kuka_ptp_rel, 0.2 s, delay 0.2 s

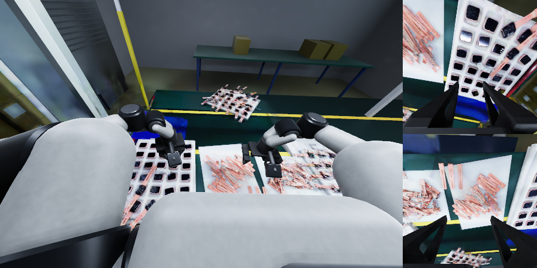R joints -3 72 -6 -141 -23 -51 -91, 348 -177 192, -2 5 -100, 2 100 5, 89. L joints -14 73 -22 -141 -28 -26 -88, 370 161 193, -3 -2 -100, -34 94 -1, 49. Torso joints 600. Base. Camera 60 56 641, 70 -2 -71, 1 -100 4

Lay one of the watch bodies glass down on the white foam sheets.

L: PTP_REL {A1 -1.96, A2 -2.19, A3 -3.44, A4 1.49, A5 -1.19, A6 4.56, A7 -0.31}
L: GRIP(50.1)
